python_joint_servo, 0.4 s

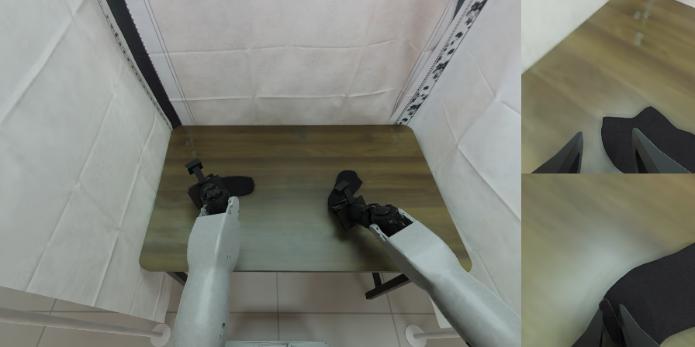R joints -1 -36 27 95 -20 -36 14, 544 -186 26, 55 39 -74, 61 -80 3, 13. L joints -1 -3 -4 -94 24 29 -47, 601 257 79, 65 46 -60, 59 -81 3, 39. Torso joints -240. Base. Head 0 56. Camera 160 58 797, 56 0 -83, 1 -100 0
right.servo_j([-0.018, -0.630, 0.471, 1.665, -0.348, -0.633, 0.250])
right.gripper.move(0.013)
left.servo_j([-0.024, -0.059, -0.067, -1.632, 0.418, 0.499, -0.819])
left.gripper.move(0.039)
torso.move(-0.240)
base.move(0.000, 0.000, 0.000)
head.move(0.000, 0.974)

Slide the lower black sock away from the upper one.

right.servo_j([0.030, -0.478, 0.363, 1.663, -0.384, -0.699, 0.021])
right.gripper.move(0.000)
left.servo_j([-0.153, 0.078, -0.097, -1.795, 0.420, 0.561, -0.616])
left.gripper.move(0.040)
